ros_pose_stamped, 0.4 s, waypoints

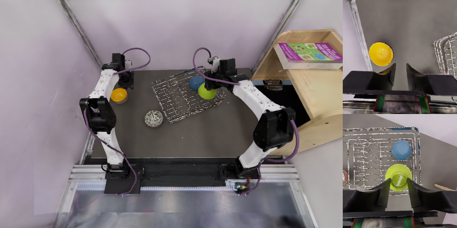R 459 -178 196, 70 29 -65, 38 -92 -1, 51. L 485 312 153, 50 4 -87, -3 -100 -6, 31. Camera -111 19 854, 49 3 -87, 0 -100 -4
right_pose: {position: {x: 0.4590, y: -0.1784, z: 0.1958}, orientation: {x: -0.892, y: -0.174, z: -0.409, w: 0.085}}
right_gripper: {position: 0.0512}
left_pose: {position: {x: 0.4855, y: 0.3122, z: 0.1533}, orientation: {x: -0.966, y: 0.019, z: -0.256, w: 0.024}}
left_gripper: {position: 0.0310}

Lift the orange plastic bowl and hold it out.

right_pose: {position: {x: 0.4616, y: -0.1846, z: 0.1819}, orientation: {x: -0.904, y: -0.183, z: -0.380, w: 0.075}}
right_gripper: {position: 0.0339}
left_pose: {position: {x: 0.4885, y: 0.3374, z: 0.1399}, orientation: {x: -0.965, y: 0.023, z: -0.251, w: 0.077}}
left_gripper: {position: 0.0314}
